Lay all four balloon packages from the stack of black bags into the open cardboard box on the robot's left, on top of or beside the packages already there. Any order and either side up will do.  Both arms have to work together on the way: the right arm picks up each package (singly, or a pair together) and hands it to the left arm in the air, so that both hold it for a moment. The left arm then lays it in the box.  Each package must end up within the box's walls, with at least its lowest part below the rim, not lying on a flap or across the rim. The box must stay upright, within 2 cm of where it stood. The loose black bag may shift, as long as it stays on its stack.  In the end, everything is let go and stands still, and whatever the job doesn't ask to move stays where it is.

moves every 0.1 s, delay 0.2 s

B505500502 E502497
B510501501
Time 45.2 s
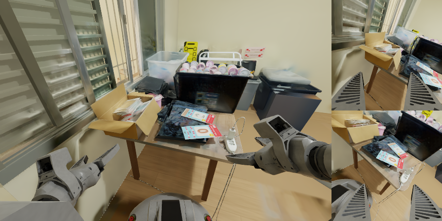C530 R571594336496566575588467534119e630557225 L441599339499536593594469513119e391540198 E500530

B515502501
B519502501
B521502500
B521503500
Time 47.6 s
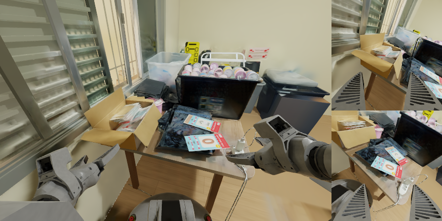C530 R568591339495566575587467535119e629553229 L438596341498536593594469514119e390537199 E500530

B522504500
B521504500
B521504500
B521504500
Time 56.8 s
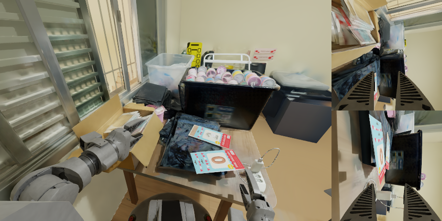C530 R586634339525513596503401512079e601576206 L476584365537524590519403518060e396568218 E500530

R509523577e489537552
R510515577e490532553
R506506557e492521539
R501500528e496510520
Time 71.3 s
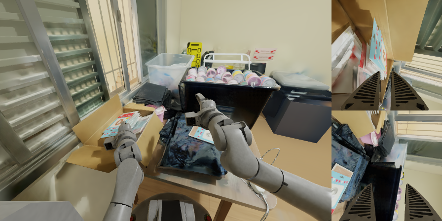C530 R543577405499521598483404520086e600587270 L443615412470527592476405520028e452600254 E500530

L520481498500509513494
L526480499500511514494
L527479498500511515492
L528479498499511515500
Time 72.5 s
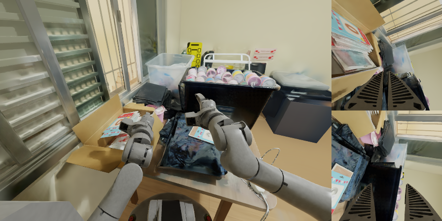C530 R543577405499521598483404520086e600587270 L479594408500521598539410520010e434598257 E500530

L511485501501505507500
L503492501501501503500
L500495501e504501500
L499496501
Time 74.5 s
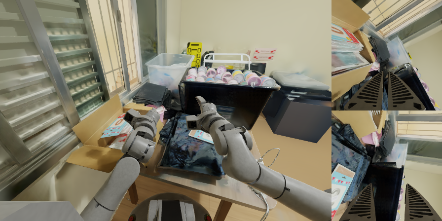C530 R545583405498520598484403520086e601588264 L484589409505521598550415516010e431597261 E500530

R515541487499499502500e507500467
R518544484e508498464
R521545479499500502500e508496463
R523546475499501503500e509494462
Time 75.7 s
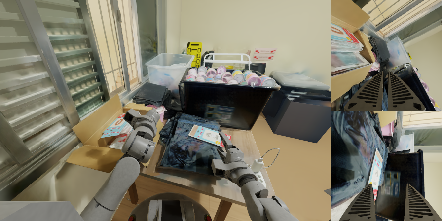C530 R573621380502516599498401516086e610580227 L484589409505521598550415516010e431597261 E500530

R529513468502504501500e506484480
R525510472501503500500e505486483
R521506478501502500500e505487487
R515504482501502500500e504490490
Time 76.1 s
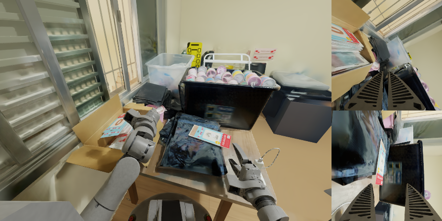C530 R587626367508512599501401512086e613573218 L484589409505521598550415516010e431597261 E500530

R509503489e502494494
R504501495e501498497
R502500498
hold
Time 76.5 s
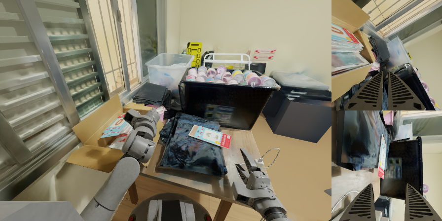C530 R590628362510512599501401512086e614571216 L484589409505521598550415516010e431597261 E500530

hold
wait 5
L506501502500501501500e501500503
L521503509501505504500e503499512
L542507518502510509500e505497524
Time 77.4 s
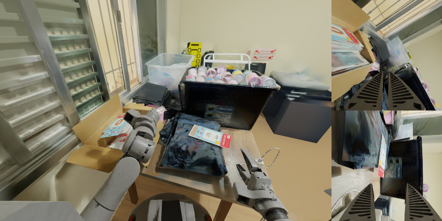C530 R591628362510512599501401512086e614570215 L485589409505521598550415516010e431597263 E500530

L560511524502514514500e508494535
L574515528503517517500e511490545
L583520528504520520500e512485552
L584527527503522524500e513479556
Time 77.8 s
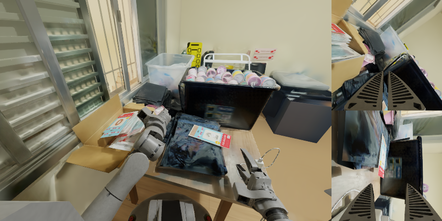C530 R591628362510512599501401512086e614570215 L504594415517521596564423505010e433595271 E500530

L578535524503523527500e514473557
L566541522502522528500e514468556
L547548521501520529500e514464553
L527547521500518529500e513462548
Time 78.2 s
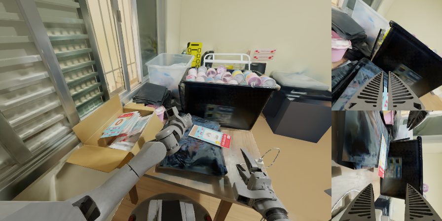C530 R591628362510512599501401512086e614570215 L541611423541529586585453476010e439585294 E500530

L507545522499515527500e512462542
L491539522499512525500e510463535
L480531522499508521500e508468528
L478520519499505516500e507475520
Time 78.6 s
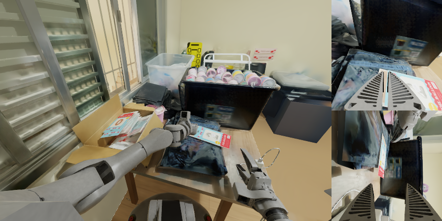C530 R591628362510512599501401512086e614570215 L547632429545548575589486456010e444573310 E500530

L485509513500502509500e504484512
L493502506500501504500e502492506
L497499503
L498499502
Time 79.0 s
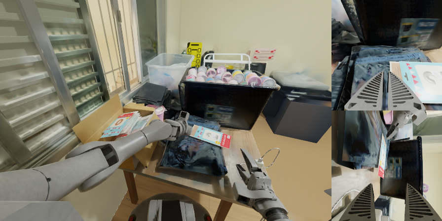C530 R591628362510512599501401512086e614570215 L542638434541555573587499451010e446565316 E500530

L498499502
L498500502
L498500502
hold
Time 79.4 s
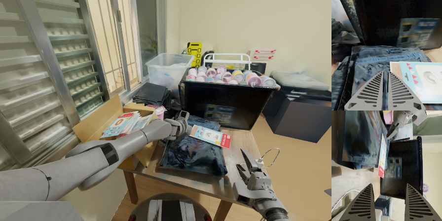C530 R591628362510512599501401512086e614570215 L542638434541555573587499451010e446565316 E500530

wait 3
L499501500
L497503500500499499500
L496503500
L497506499
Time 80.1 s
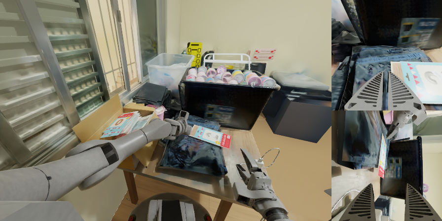C530 R591628362510512599501401512086e614570215 L541637434541555573588499452010e446565316 E500530

L499507499
L500506499
L501505498
L501504497
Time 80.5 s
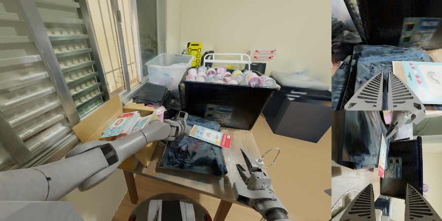C530 R591628362510512599501401512086e614570215 L540639435541554573588499452010e446565316 E500530

L501504497
L501504498
L501504498
L501504498
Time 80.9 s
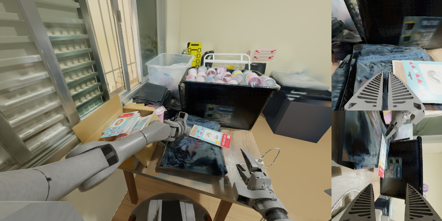C530 R591628362510512599501401512086e614570215 L540639435541554573588499452010e447565316 E500530

L501504498
L501505498
L501505498
L501505498
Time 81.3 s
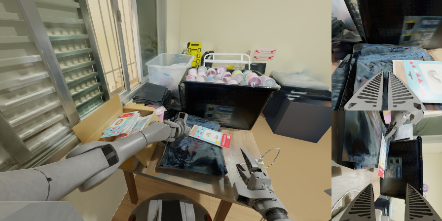C530 R591628362510512599501401512086e614570215 L540640435541554573588499452010e447565316 E500530

L501505497
L500500500
hold
hold
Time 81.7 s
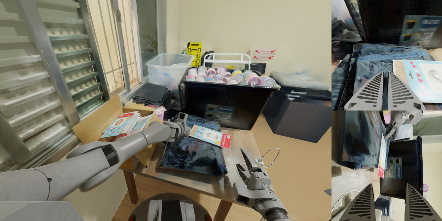C530 R591628362510512599501401512086e614570215 L540641435541554574588499452010e447565316 E500530

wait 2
L501502497
L501503495
L501502496
L500503497
L500504498
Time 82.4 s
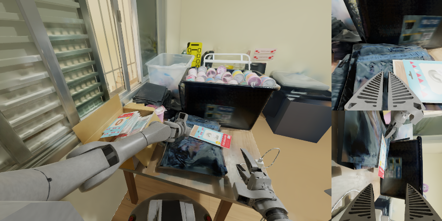C530 R591628362510512599501401512086e614570215 L540640434541554573588499452010e447565316 E500530

L500504498
L500505498
L500500500
hold
hold
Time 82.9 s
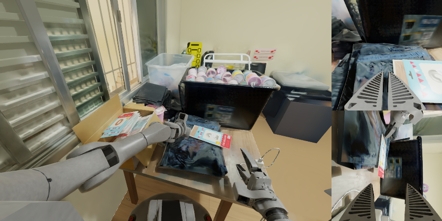C530 R591628362510512599501401512086e614570215 L540641434541554573588499452010e447566316 E500530

hold
hold
L503501498500500500511
L505501497500500500511
L506501496500500500517
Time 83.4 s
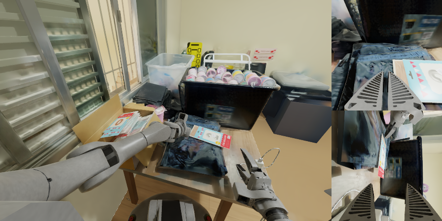C530 R591628362510512599501401512086e614570215 L540641434541555573588499452014e447565316 E500530

L506502496500500500513
L506502495500500501518
L507502495500500501513
L505503496500500500507
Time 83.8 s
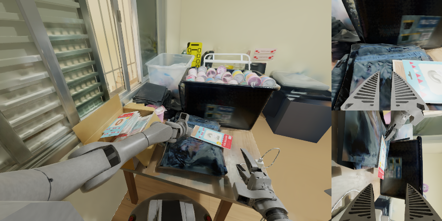C530 R591628362510512599501401512086e614570215 L542640434540554574588499452035e448566316 E500530

L502503497
L493489492
L487474487
L483475485498498495500
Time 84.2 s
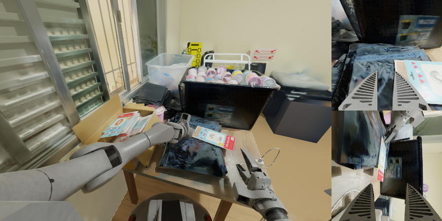C530 R591628362510512599501401512086e614570215 L543639432541554573588499452040e446567314 E500530

L482485483496496489500
L480489480494495486500
L478488478494495484500
L478488478494495484505
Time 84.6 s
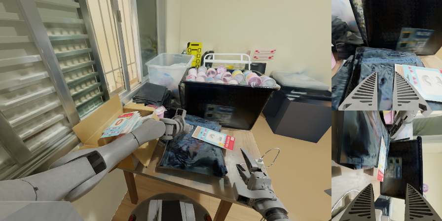C530 R591628362510512599501401512086e614570215 L537628426545552573589485457040e434571309 E500530

L478489477493495484505
L478487478493495483505
L478487478494494484500
L479487477494494484500
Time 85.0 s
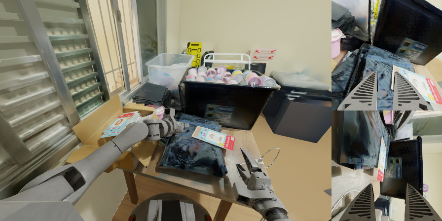C530 R591628362510512599501401512086e614570215 L528621418552547572585460465045e423577298 E500530

L480487477493495483500
L479487478493495483500
L479487477493495484500
L480487477493495483505
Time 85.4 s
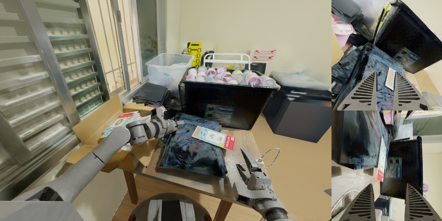C530 R591628362510512599501401512086e614570215 L520613411557540572575438476046e415582285 E500530

L479488478493494483505
L480487477493494483505
L481487477493494484500
L480488478493494484500
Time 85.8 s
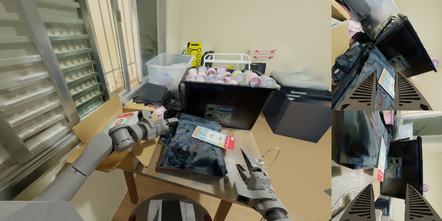C530 R591628362510512599501401512086e614570215 L511605403561532573558420487050e410585272 E500530

L479487478493495483500
L480487478493495483500
L481486478493494483500
L481486478493494483505
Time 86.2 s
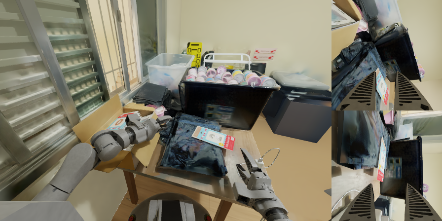C530 R591628362510512599501401512086e614570215 L503598395562525575538408499051e408586258 E500530

L480487478493494483505
L479487479493494483505
L479486479493495483500
L480486479493495483500
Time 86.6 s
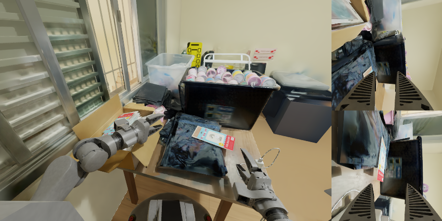C530 R591628362510512599501401512086e614570215 L495590387561516578515401509055e409587244 E500530

L480486479493494483500
L481488481493494484500
L483490483493495486500
L490497490496497492500
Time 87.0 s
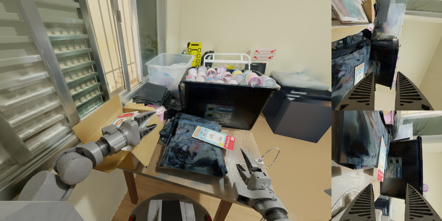C530 R591628362510512599501401512086e614570215 L487582380558508581490402517056e411587231 E500530

L496502496498499498500
L498502500
L499502500
hold
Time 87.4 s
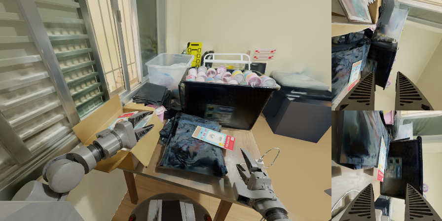C530 R591628362510512599501401512086e614570215 L484581377557508582483404521056e413587226 E500530

hold
R502503504e498503502
R505510515e495511509
R509517530500501500500e490521519
R510523544e485529530
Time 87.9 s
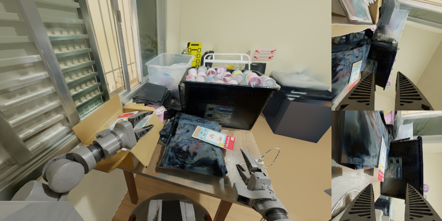C530 R592629364510512599501401512086e613573218 L484582377557508582483404521056e412586226 E500530

R510522556501501500500e482533539
R507519563e480532546
R502513566e480528550
R498506563e482522548
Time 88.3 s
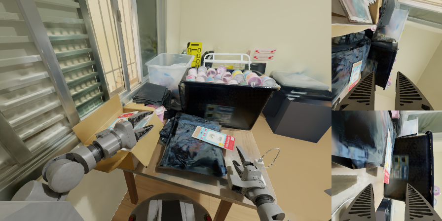C530 R596641382511513599501401513086e608582229 L484582377557508582483404521056e412586226 E500530

R496500553502499501500e485515541
R497497535e491508526
R498498516e496503512
R498500505
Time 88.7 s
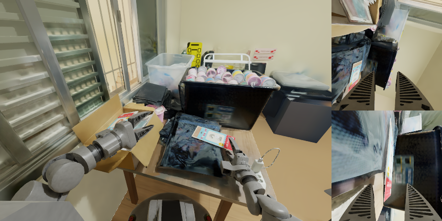C530 R595643401510511599501401511086e602589243 L484582377557508582483404521056e412586226 E500530

R498502501
R497502500
R497502500
hold
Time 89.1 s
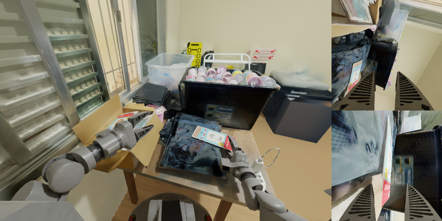C530 R595642402510511599501401511086e602590245 L484582377557508582483404521056e412586226 E500530

hold
hold
hold
R500495501499500500460
R499489502499500500460
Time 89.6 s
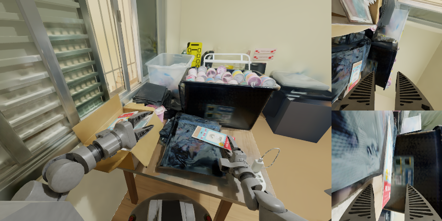C530 R595643402510511599501401511086e602590245 L484582377557508582483404521056e412586226 E500530

R501483502500500499460
R504483500500501499470
R504489499500501499478
R503495499
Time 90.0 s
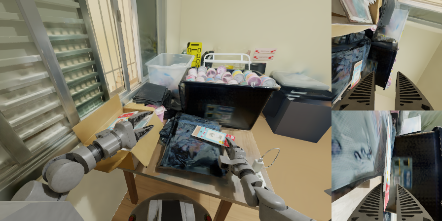C530 R593638403509513599501401513016e604589245 L484582377557508582483404521056e412586226 E500530

R503498499
R503498499
R503498499
R502498500
